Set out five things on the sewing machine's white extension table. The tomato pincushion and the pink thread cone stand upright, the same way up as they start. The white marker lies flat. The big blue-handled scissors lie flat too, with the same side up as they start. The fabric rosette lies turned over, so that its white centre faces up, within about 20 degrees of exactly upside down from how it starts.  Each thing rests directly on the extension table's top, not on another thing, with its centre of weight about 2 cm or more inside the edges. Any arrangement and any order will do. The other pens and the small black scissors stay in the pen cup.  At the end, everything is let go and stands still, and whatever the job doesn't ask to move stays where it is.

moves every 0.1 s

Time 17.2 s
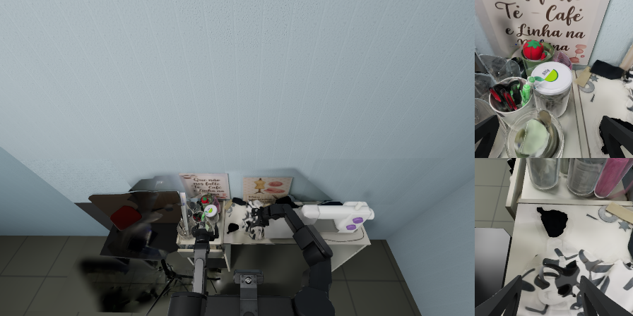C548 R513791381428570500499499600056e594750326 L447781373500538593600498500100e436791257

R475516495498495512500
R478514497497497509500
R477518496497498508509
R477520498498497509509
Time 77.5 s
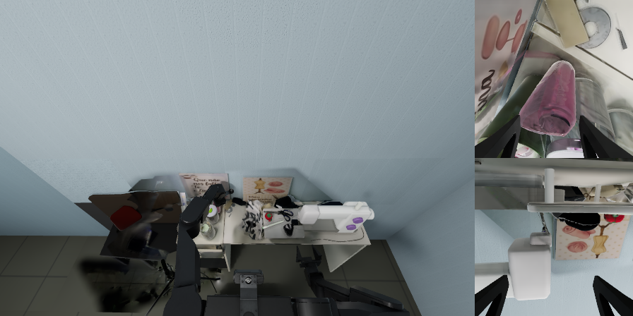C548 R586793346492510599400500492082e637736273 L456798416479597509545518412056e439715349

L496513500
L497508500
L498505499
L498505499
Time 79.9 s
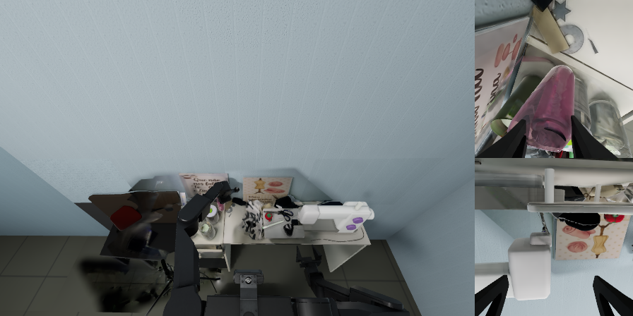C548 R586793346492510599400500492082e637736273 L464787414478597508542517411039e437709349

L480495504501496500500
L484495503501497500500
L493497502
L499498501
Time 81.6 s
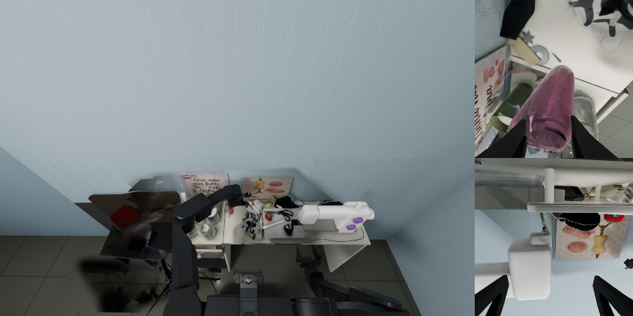C548 R586793346492510599400500492082e637736273 L484777400481598511528516405039e436701350

L556497475500512500500e534484505
L552494477501513502500
L551496476501511501500
L549499474500511501500
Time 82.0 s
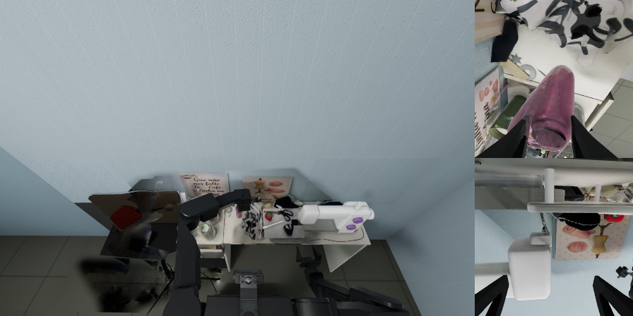C548 R586793346492510599400500492082e637736273 L497776393482597514519517403039e444698351

L551498473500512500500e538486502
L551498474500511500500e541483501
L547495477502511503500
L548499477501509501500
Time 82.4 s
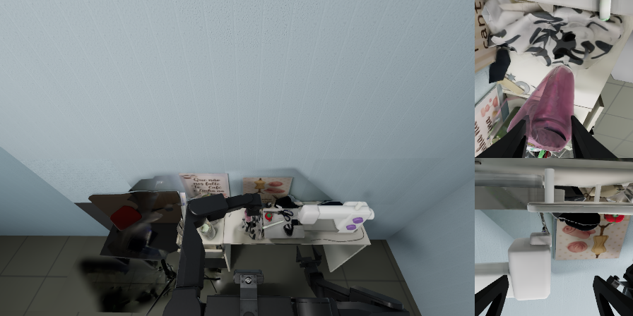C548 R586793346492510599400500492082e637736273 L511775387484597516511518402039e454694351

L548502473499510501500
L549503473499509501500e544495497
L550504475500508501500e546496496
L547503479502508502500
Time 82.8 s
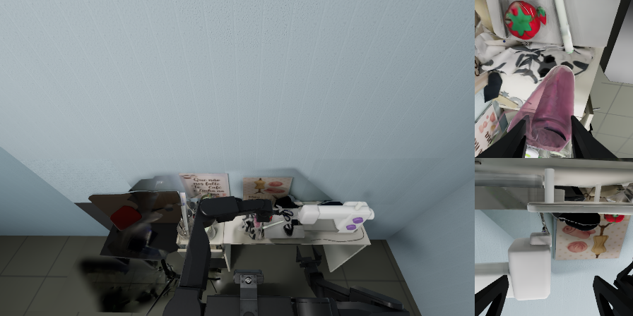C548 R586793346492510599400500492082e637736273 L525776378485598515503516401039e465694350

L545503482501506501500
L539506484501505501500
L535506486501504500500
Re500500500 L525506487500504500500e521507496
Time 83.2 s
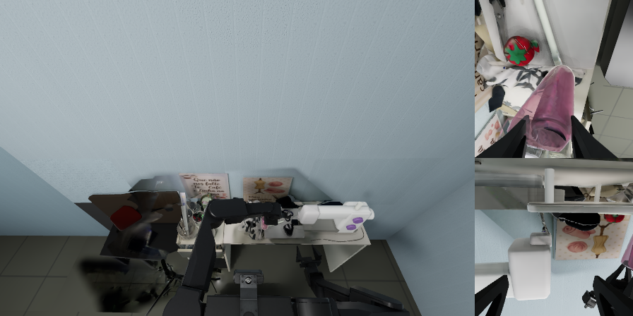C548 R586793346492510599400500492082e637736273 L534777375485597517500517401039e473695349

L523505488500503501500
Re500500500 L520502491e516507497
Re500500500 L520501489500504500500e512510498
L521502488500504499500
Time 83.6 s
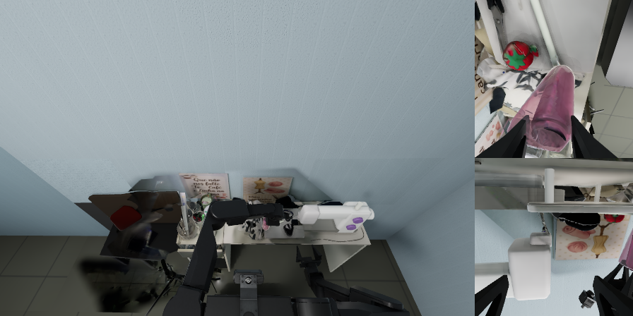C548 R586793346492510599400500492082e637736273 L536777375484597518499518402039e474697349

Re500500500 L519503489499503499500e511509498
L518505490
Re500500500 L518505490e512509497
L517506490501503500500
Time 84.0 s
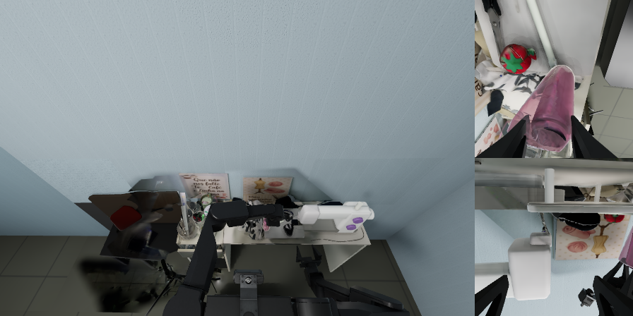C548 R586793346492510599400500492082e637736273 L537779375484597517500517402039e474700349

Re500500500 L517503489500503500500e513506497
L517505489500504500500
L519506490500504499500
Re500500500 L517506489500503500500e513509497
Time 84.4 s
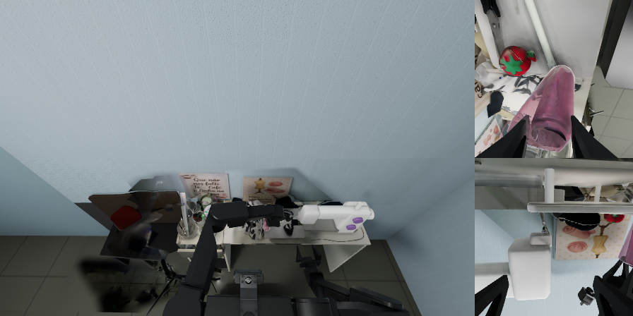C548 R586793346492510599400500492082e637736273 L537780375485597518499518402039e474702349

L517508488
Re500500500 L517508487499503500500e511513497
L517510487499503500500
L516512486498503499500
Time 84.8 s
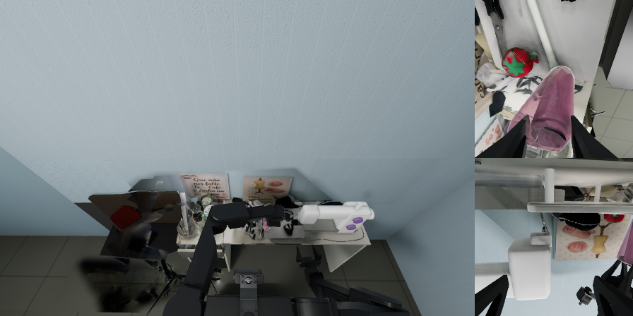C548 R586793346492510599400500492082e637736273 L538780375484597519499519402039e474704349

L515511486498503500500
L514511486498503500500
L514511486498503500500
L514511486498503500500
L514511486498503500500
L514511486498503500500
L514510486498503501500
L514510486498503501500
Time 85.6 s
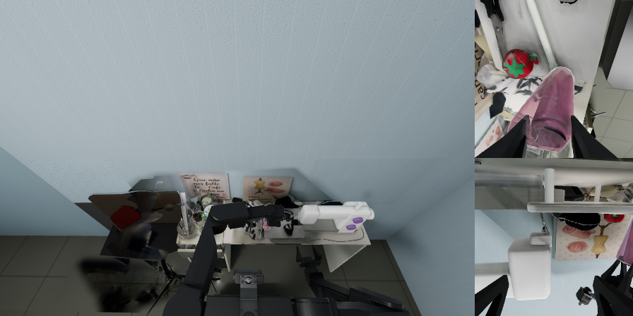C548 R586793346492510599400500492082e637736273 L538780375485597519499519402039e474704349

L514510486498503500500
L513511486498503500500
L513511486498503500500
L513510486498503500500
L513510486
L500500500500500500500
hold
L502501499
hold
L501497499
L501492499
L504493495500507500500
L506495494500514500500e508481498
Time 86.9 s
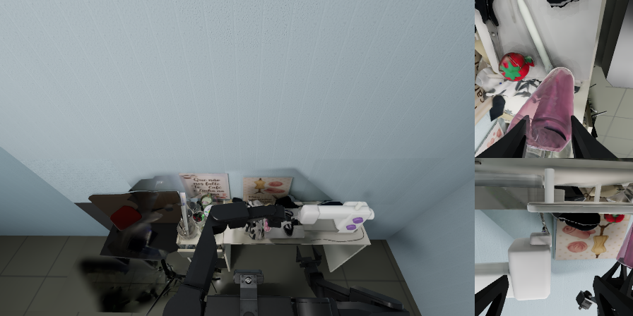C548 R586793346492510599400500492082e637736273 L540779373488598517493517402039e474703349

L507496495501516500500e510480498
L505498497503517503500
L509502492501511501500
L508503492501510501500
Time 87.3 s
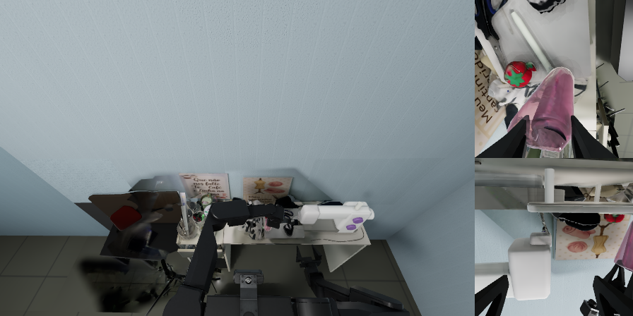C548 R586793346492510599400500492082e637736273 L540778373491597521476518405039e475699349

L511503489501513501500
L511502489501512502500
L513500489501513501500
Re500500500 L513499491501510501500e509502498
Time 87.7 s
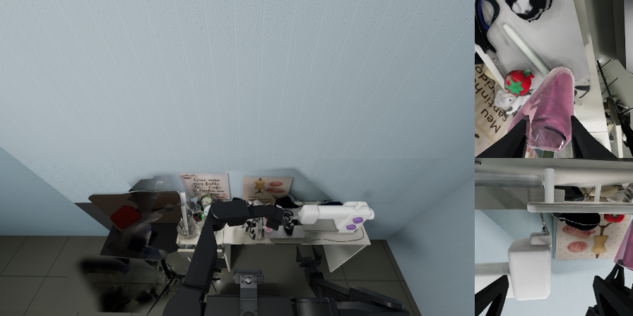C548 R586793346492510599400500492082e637736273 L540779372493597522463518409039e475698349

L514499489501510501500
L519500487500512499500
L516501488500509500500
L514500489500504500500
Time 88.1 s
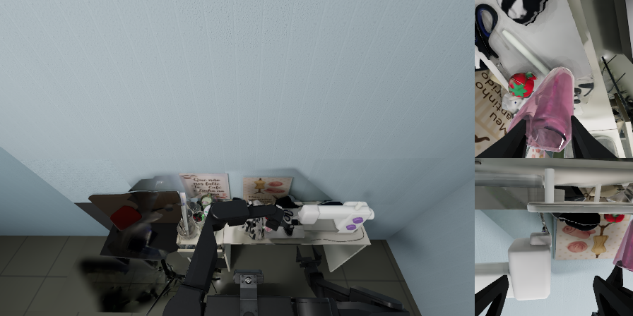C548 R586793346492510599400500492082e637736273 L541779372495597523456519412039e475698349

L515500489500504500500
L514500490500504500500
L514500490500503500500
L514500490501503500500
L512500492501503500500
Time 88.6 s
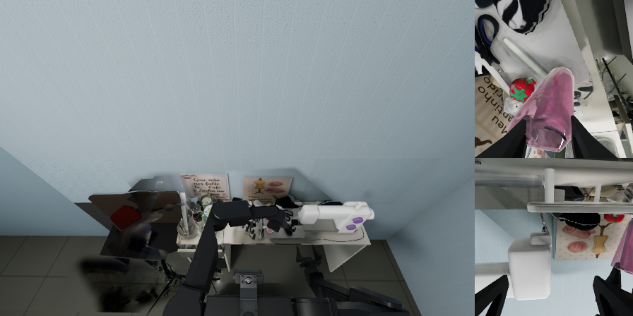C548 R586793346492510599400500492082e637736273 L543779370496597523454519413039e477698349

L506500496
L502500499
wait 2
L500503500499500499500
L498506501497500498500
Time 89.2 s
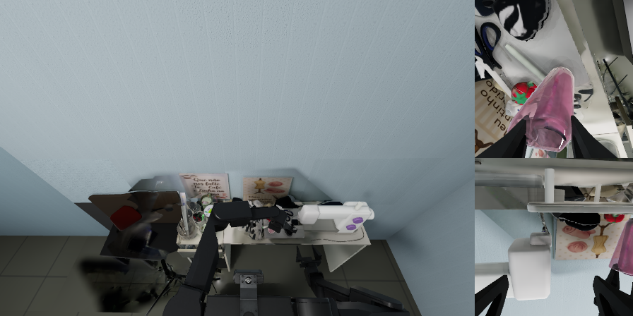C548 R586793346492510599400500492082e637736273 L545779369497597523453519414039e478699348

L497507501497500498500
L495509504
L493509505e491514502
L493509506498498499500e490516503
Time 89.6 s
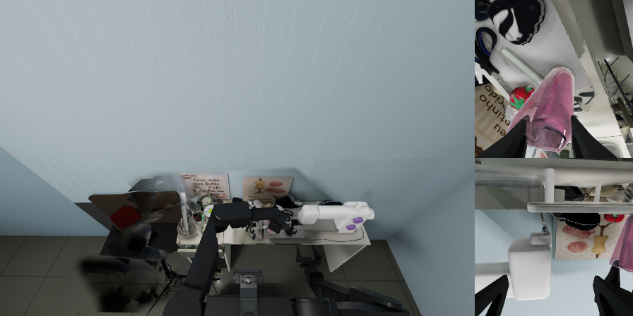C548 R586793346492510599400500492082e637736273 L545782368499598522451518415039e477701348

L495507503496497497500
L491502508499496499500
L490502507500497500500
L491502507
L491503507
L490502507
L490502507
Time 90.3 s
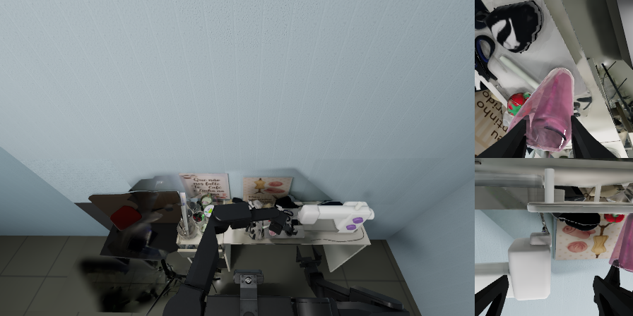C548 R586793346492510599400500492082e637736273 L546782368500598520451518415039e477703348

L490502506
L492502506
L495502503
L497502501
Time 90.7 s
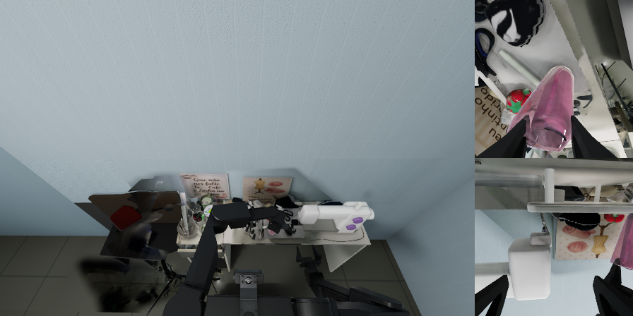C548 R586793346492510599400500492082e637736273 L544782369500598520453518414039e476703349

L498501501
L498501501
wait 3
L499501500500500500517
L499501500500500500517
L500500500500500500511
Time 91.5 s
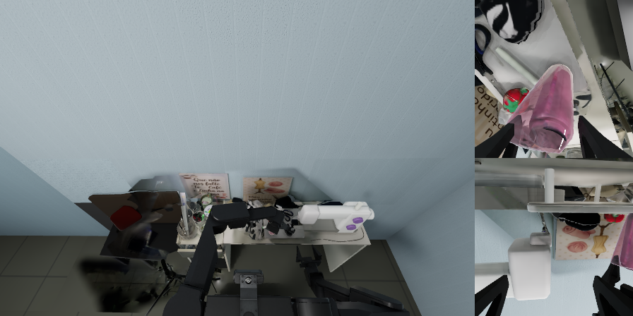C548 R586793346492510599400500492082e637736273 L543783369500598519453517413055e475704349

L502497500
L503497500
L503498499
L503490499
L503481499
L495468498500498498500
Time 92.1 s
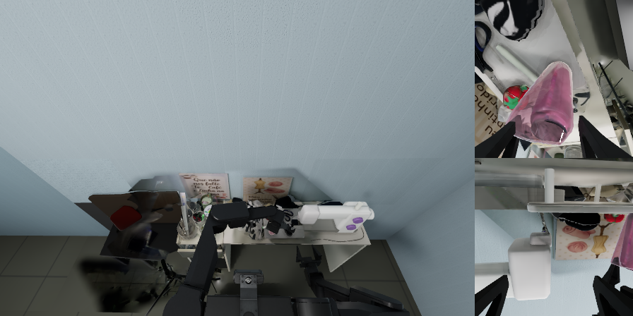C548 R586793346492510599400500492082e637736273 L543780369499598519455516412055e473702349

L488459497500496496500
L474470496499493494500
L467484494498491493500
L470492489497493494500
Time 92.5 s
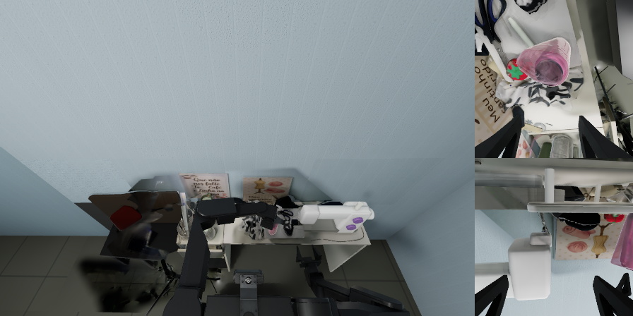C548 R586793346492510599400500492082e637736273 L532770370503598519468519407055e458697351

L472493487497493494500
L471493485497492493500
L471494487497493493500e460495497
L470494487497493493500e460494494
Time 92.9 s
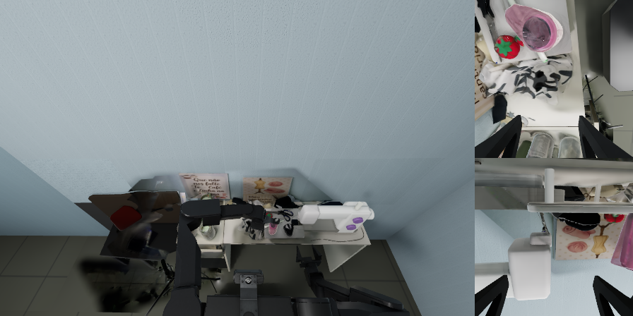C548 R586793346492510599400500492082e637736273 L521768366510598516483518403055e442697350

L470494488498493495500
L471492491498493495500
L484493494499496497500
L490494493499498496500
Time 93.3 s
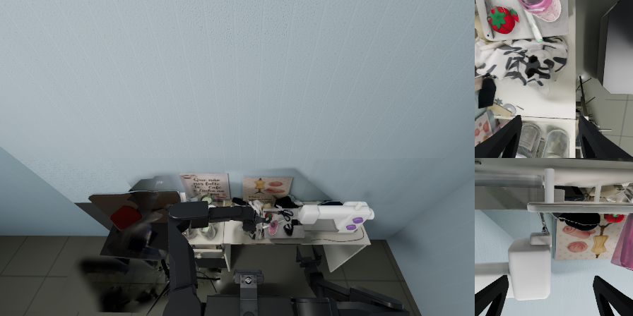C548 R586793346492510599400500492082e637736273 L511767364513598516492517402055e430697348

L490494493499497496500
L484494495499496497500e480494493
L488495496499497497500e485493494
L491496496500498498500
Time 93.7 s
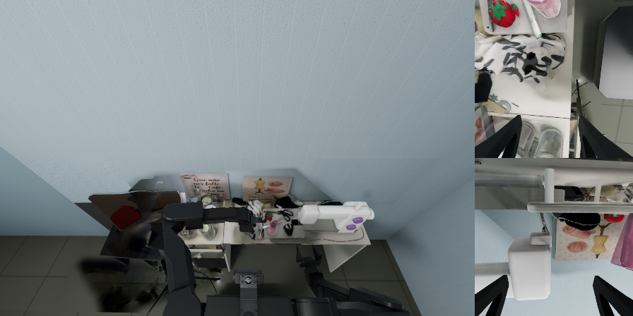C548 R586793346492510599400500492082e637736273 L507766363516597516498516401055e425696346

L491496497
L492496497499498498500
L492496497
L492496497500498498500
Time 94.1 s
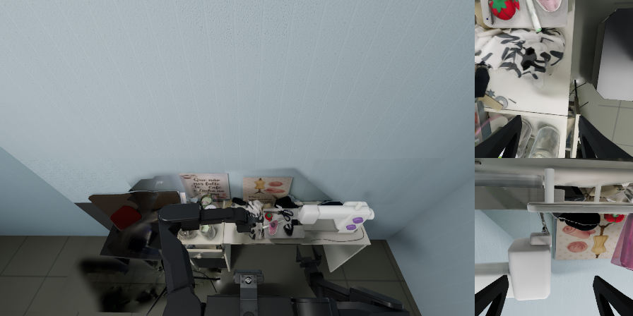C548 R586793346492510599400500492082e637736273 L504766362517597515501515401055e421696345

L495496498
L498497497
L500497498
L500497499
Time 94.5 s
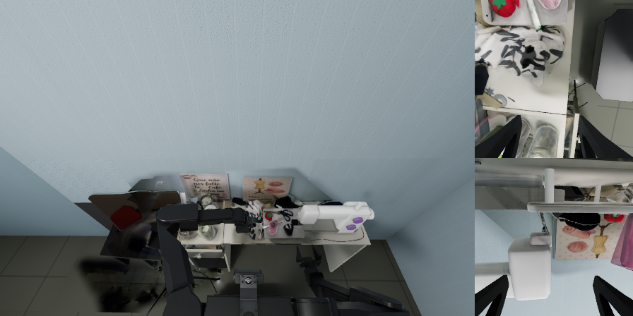C548 R586793346492510599400500492082e637736273 L503765362518597515502515401055e420696344

L500497500
L500497500
L500497500
hold
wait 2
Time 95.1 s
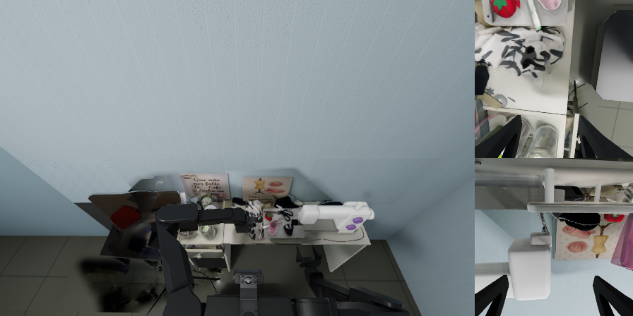C548 R586793346492510599400500492082e637736273 L503765362518597515502515401055e419696344

hold
hold
hold
hold
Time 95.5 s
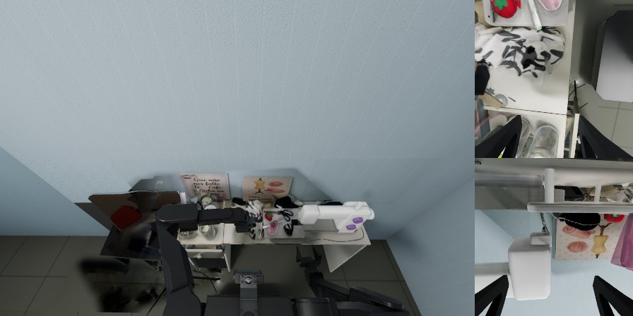C548 R586793346492510599400500492082e637736273 L503765362518597516502515401055e419696344

hold
hold
hold
hold
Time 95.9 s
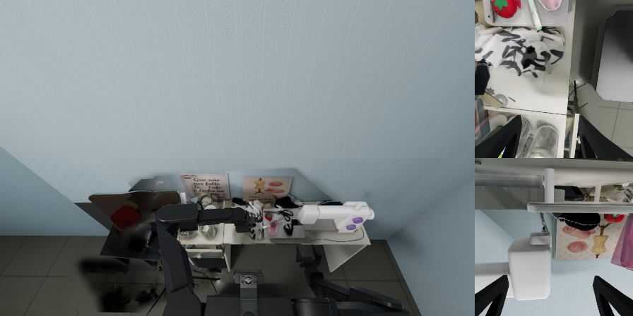C548 R586793346492510599400500492082e637736273 L503765362518597516502515401055e419696344

hold
hold
hold
hold
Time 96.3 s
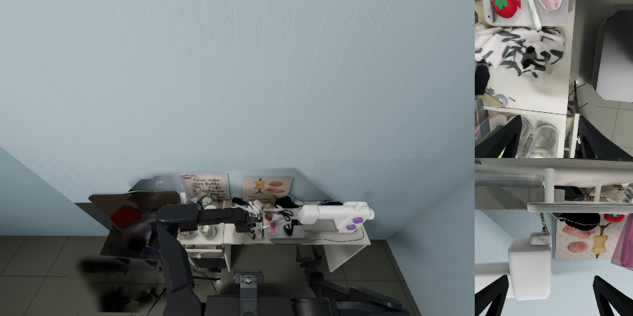C548 R586793346492510599400500492082e637736273 L503765362518597516502515401055e419696344

done
